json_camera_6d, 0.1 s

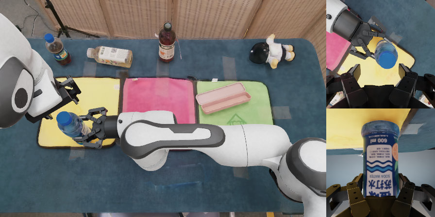R -281 67 758, -97 6 22, -3 92 -39, 59. L -277 -2 623, -1 38 93, -81 54 -23, 69. Camera 836, 1 -36 -93
{"right": {"position": [-0.281, 0.067, 0.758], "rotation": [0.227, 0.382, 0.896, -0.026, 0.922, -0.386], "gripper": 0.059}, "left": {"position": [-0.277, -0.002, 0.623], "rotation": [0.585, 0.754, -0.300, -0.811, 0.539, -0.226], "gripper": 0.069}}

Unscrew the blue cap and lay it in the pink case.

{"right": {"position": [-0.273, 0.055, 0.766], "rotation": [0.254, 0.360, 0.898, -0.044, 0.931, -0.361], "gripper": 0.020}, "left": {"position": [-0.281, 0.001, 0.624], "rotation": [0.569, 0.769, -0.291, -0.822, 0.528, -0.212], "gripper": 0.069}}
